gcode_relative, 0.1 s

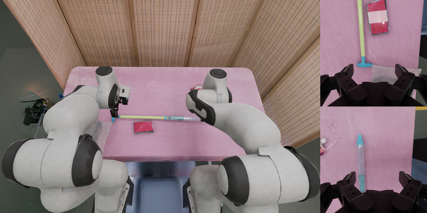R 371 -223 212, -2 0 -100, -100 -1 2, 85. L 378 246 198, 1 0 -100, -100 2 -1, 85. Camera -147 2 1131, 51 1 -86, 4 -100 2

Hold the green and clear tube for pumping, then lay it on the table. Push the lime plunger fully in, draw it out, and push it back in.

T1 G91 G1 X5.1 Y4.3 Z-9.8
T2 G91 G1 X5.7 Y0.6 Z-11.7 A0.2 B0.0 C0.3 S84.9
